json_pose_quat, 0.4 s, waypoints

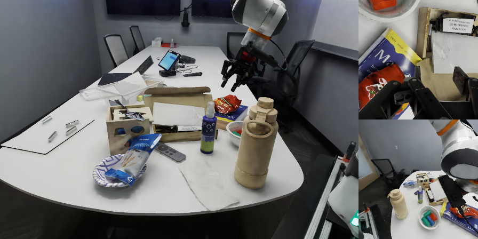R 508 -204 194, 25 34 -91, 50 76 42, 49. Camera 78 566 448, 61 -67 -43, -73 -68 2
{"arm": {"position": [0.508, -0.204, 0.194], "rotation": [0.072, 0.281, 0.935, 0.203], "gripper": 0.049}}

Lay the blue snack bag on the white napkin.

{"arm": {"position": [0.515, -0.042, 0.231], "rotation": [0.093, 0.277, 0.923, 0.252]}}
